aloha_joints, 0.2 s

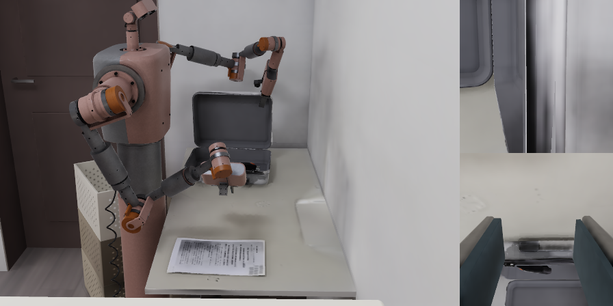R joints 111 -101 -83 -106 35 121 108, 334 -108 135, 2 67 -74, -100 3 0, 32. L joints -159 -56 152 -100 -75 135 117, 426 472 313, -25 39 -88, 0 91 41, 78. Camera 518 -1776 879, -10 93 -34, 99 10 0
[-2.769, -0.981, 2.661, -1.741, -1.317, 2.362, 2.047, 1.00, 1.934, -1.769, -1.442, -1.850, 0.603, 2.120, 1.885, 0.41]

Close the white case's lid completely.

[-2.754, -1.033, 2.609, -1.818, -1.335, 2.367, 1.974, 1.00, 1.934, -1.769, -1.442, -1.850, 0.603, 2.120, 1.885, 0.41]
